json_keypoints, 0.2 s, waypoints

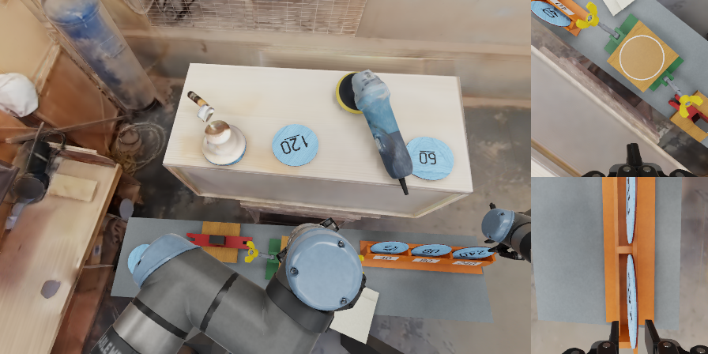R 400 -592 848, -20 0 -98, 98 -1 -20, 26. L 341 27 1173, 24 -3 -97, -58 80 -16, 0. Camera 252 84 1770, 35 5 -94, 6 -100 -3
{"right": {"points": [423.9, -592.2, 965.7, 377.8, -591.6, 852.6, 422.6, -592.2, 843.5]}, "left": {"points": [312.6, 29.8, 1289.3, 335.4, 34.5, 1171.2, 347.0, 18.6, 1174.4]}}

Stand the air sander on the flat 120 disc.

{"right": {"points": [423.8, -592.2, 965.8, 377.9, -591.6, 852.6, 422.6, -592.2, 843.7]}, "left": {"points": [324.0, 32.9, 1293.0, 345.6, 38.0, 1174.7, 357.4, 22.2, 1177.8]}}
